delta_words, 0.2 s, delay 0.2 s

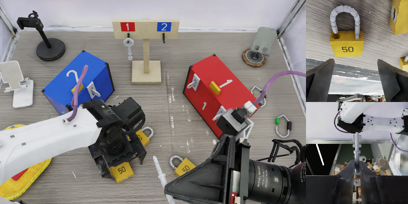R 39 345 51, -97 1 23, 1 100 0, 7. L -67 668 152, 7 100 -6, 88 -3 47, 79. Camera 720, 2 88 48, 100 -2 0

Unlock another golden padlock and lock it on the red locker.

R right 0 tipaway 0 close 7 L right 1 up 28 away 11 tipnear 1 cw 14 tipleft 1 open 1
